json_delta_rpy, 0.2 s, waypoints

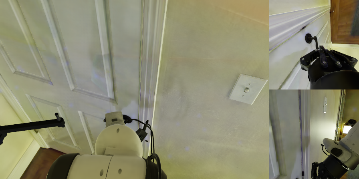R 521 390 41, 41 44 -80, -90 6 -42, 0. Camera 146 2 991, 50 37 -78, 60 -80 0

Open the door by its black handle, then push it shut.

{"arm": {"position": {"x": 20.3, "y": 35.5, "z": -5.0}, "rotation": {"roll": 0.9, "pitch": -2.0, "yaw": 7.4}}}
